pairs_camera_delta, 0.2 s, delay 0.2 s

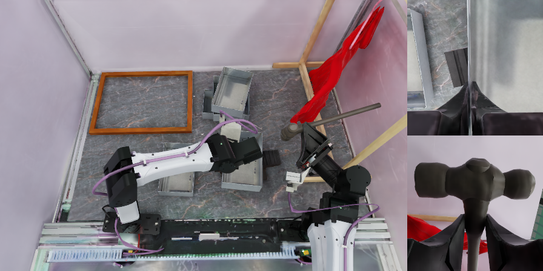R 290 -17 770, -64 -71 28, -15 -24 -96, 26. L 69 81 902, 5 -14 99, 99 10 -4, 3. Camera 998, -2 -48 -88

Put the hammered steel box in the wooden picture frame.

R: position x=-1 y=-2 z=-8 rotation rx=+2.0 ry=+0.4 rz=-0.2 grip=-26 | L: position x=+28 y=-52 z=-8 rotation rx=+2.2 ry=+21.1 rz=+33.5 grip=-3
